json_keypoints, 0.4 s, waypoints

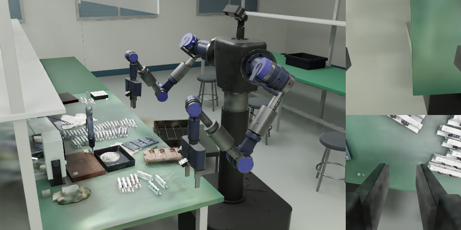R 441 -435 180, 4 1 -100, 23 -97 0, 22. L 417 482 143, 1 -1 -100, 3 -100 1, 90. Camera 936 1678 903, -32 -88 -34, -94 34 0
{"right": {"points": [435.6, -436.1, 300.4, 436.1, -414.6, 180.5, 445.5, -455.2, 180.5]}, "left": {"points": [415.8, 482.6, 262.7, 418.5, 427.1, 143.0, 414.8, 536.8, 142.4]}}

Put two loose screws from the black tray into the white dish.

{"right": {"points": [462.6, -371.9, 346.9, 460.4, -351.3, 227.5, 476.4, -381.6, 226.9]}, "left": {"points": [415.8, 482.6, 262.7, 418.5, 427.2, 143.0, 414.7, 536.8, 142.4]}}
